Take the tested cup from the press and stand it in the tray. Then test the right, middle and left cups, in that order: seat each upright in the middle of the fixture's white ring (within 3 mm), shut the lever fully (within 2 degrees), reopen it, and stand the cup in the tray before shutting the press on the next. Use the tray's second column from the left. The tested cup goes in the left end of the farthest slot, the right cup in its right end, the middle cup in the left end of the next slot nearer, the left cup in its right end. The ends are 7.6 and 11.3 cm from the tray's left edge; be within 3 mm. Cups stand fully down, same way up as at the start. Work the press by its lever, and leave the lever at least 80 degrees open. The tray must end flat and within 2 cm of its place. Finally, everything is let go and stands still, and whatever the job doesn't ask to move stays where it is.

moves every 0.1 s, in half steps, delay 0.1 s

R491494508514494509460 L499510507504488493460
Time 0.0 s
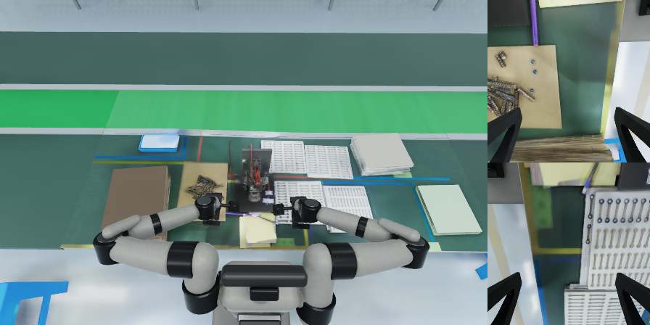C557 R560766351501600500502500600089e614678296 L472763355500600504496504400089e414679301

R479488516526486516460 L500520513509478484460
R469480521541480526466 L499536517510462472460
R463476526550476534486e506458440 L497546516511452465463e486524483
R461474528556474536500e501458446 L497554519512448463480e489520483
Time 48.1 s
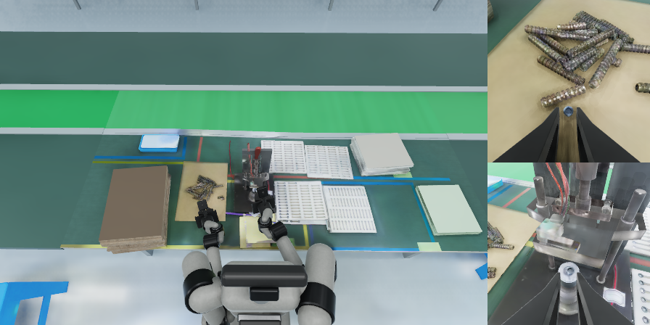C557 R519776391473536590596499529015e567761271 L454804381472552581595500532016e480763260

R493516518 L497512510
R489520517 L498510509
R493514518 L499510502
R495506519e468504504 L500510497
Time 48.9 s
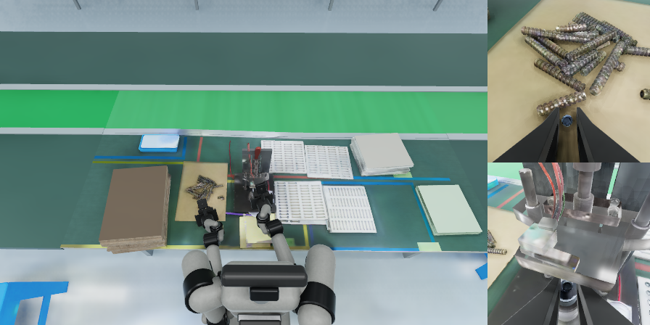C557 R518780396474536589596500528015e558762271 L453805383472550582595500533016e480763262

R497510500 L500508497
R498508499e487502494 L500508497
R496506499e487502494 L500508497
R497504497 L501508496
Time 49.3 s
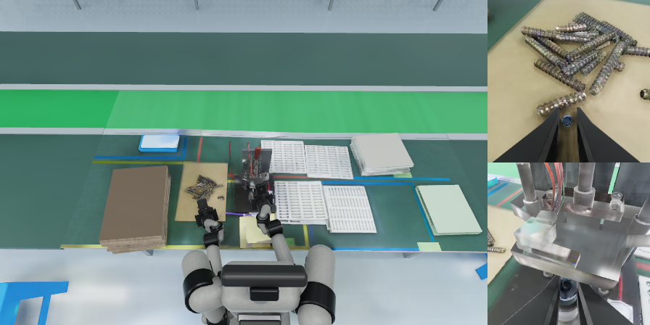C557 R518781396474536590596499528015e557763271 L453805383472550582595500533016e480763262

R497504497 L501508496
R497506497 L500508497
R497504497 L501508498
R498504499 L500508497
R498504499 L501510496
R498504499 L501508496
R498504499 L501508496
R498504499 L500508497
R498504499 L500506497
R498502499498500499492 L500506497497500500491
R498502499498500499492 L500504497497500500491
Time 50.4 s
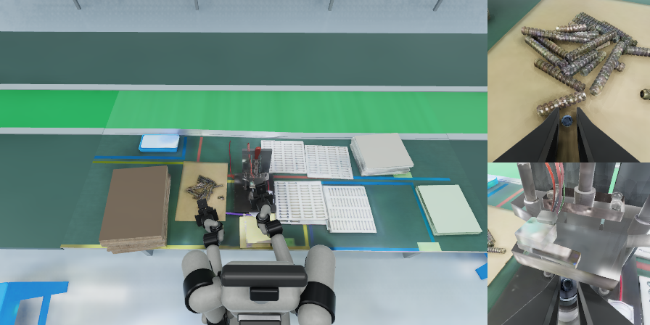C557 R517781396473536589596500529011e556763271 L453805383472550582594500533012e480763262

L504506498498500499495
L505506497
R505488491500498500500 L511482491
R507476482500496500500 L514456486
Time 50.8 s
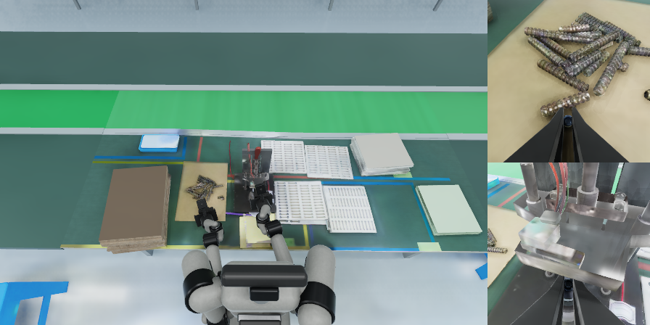C557 R517781395473536589596500529008e558762269 L453805382472551581594500533008e480763261

R524466462500490500500 L543440489503512500500
R540462450500484500500 L565444494506522502500
R586486457495482496500 L597452493506534502500
R613508472491482495500 L612450494507540501500e489492470
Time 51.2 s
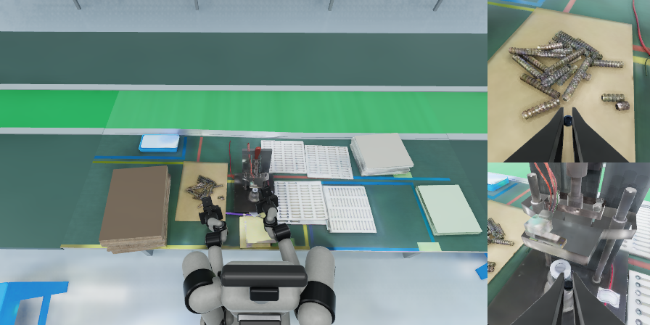C557 R526777388465538586592501538008e565761264 L466793382483548586598498520008e478762257

R625522506491482492500 L616444498508542499500e488494480
R608522530491480495500 L615446497508540499500
R600528561491480495500 L615446497509540502500
R598522579497482495500 L615444500509540502500
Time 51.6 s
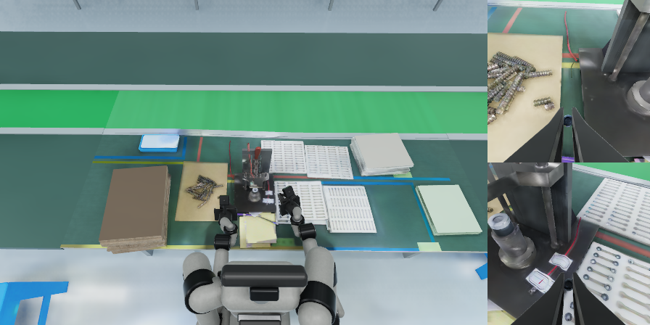C557 R551786391457548577588501548008e577758266 L490783381510543590600497491008e474761255

R578516578498482496500 L610442503510540501500
R564516570498486496500e547472581 L605442505512538502500
R529520558501492498500 L577468515509526502500
R506524549 L553494527504516501500
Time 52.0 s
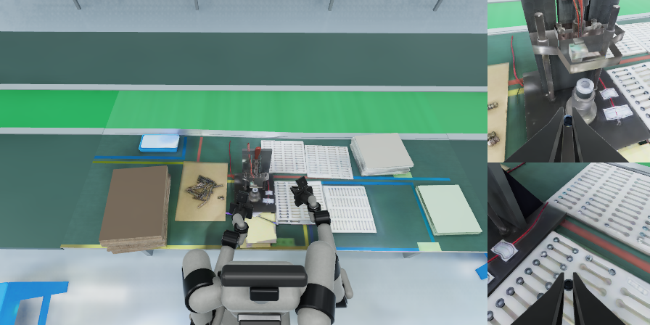C557 R565794404453552571583501555008e584755279 L511773382532537587594498466008e468762260

R486518535 L525516529500506503500
R485514527 L515506526
R489502522 L507498519
R492490522 L505498512
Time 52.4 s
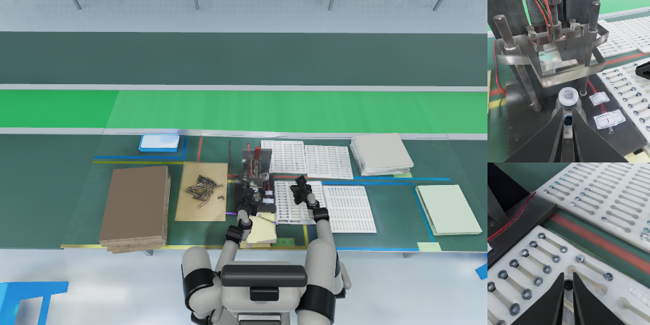C557 R564801407452552570583501556008e583754285 L515777387534538586593500464008e468762265

R494486516 L502498507
R494486510 L500494506
R492484509 L500492503
R492486509 L500492503
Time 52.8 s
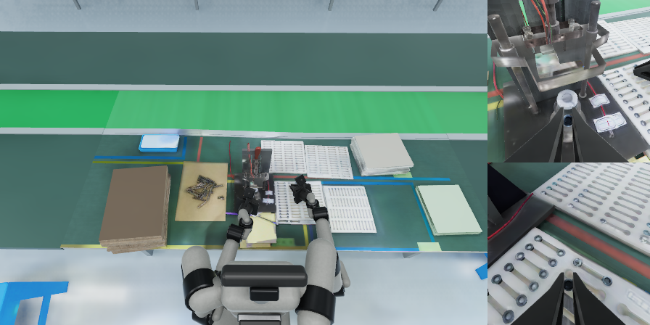C557 R563801408452552571583501556008e583754286 L515778387534538586593500463008e469762266

R492486509 L500494503
R492484509 L499494502
R496486507 L500494500
R499492504 L500496500
R499494504
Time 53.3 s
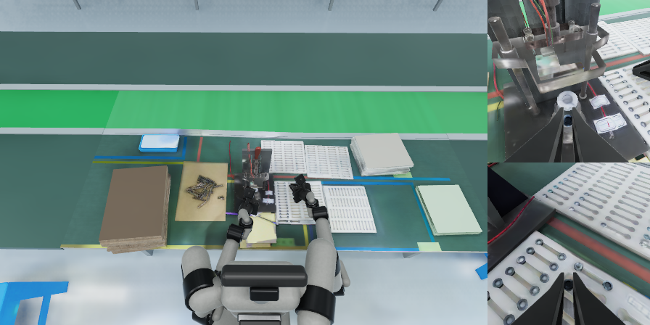C557 R563800409451551571583501556008e583754286 L515777387534538586593500464008e469762266

R500496503
R499496502
hold
hold
